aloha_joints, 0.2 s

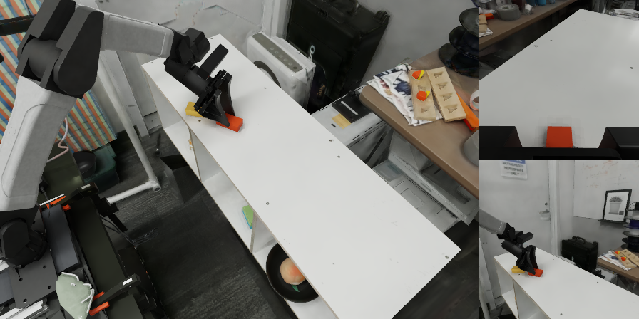R joints 26 144 107 -44 61 77, 496 102 324, 46 -75 -48, -84 -53 2, 28. Camera 247 -348 897, 30 47 -83, 85 -53 0
[0.458, 2.508, 1.875, -0.763, 1.065, 1.349, 0.38]

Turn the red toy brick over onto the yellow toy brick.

[0.493, 2.380, 1.898, -0.893, 1.063, 1.343, 0.00]
